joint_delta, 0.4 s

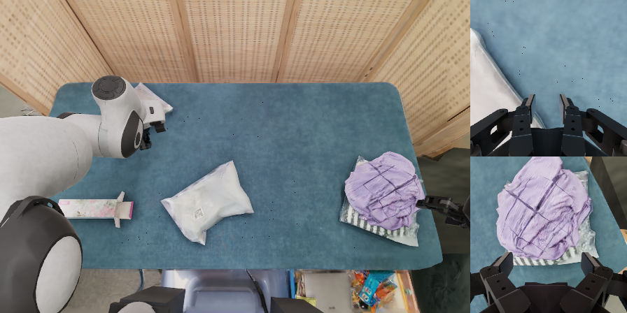R joints -6 -10 -35 -147 15 142 -76, 370 -523 201, 23 14 -96, -35 -91 -22, 85. L joints -7 20 12 -129 2 154 27, 564 312 91, 9 9 -99, -93 -35 -12, 32. Camera 225 -13 873, 36 3 -93, 8 -100 0

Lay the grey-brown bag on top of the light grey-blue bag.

R484469512505462464540499 L575576460648459411641499
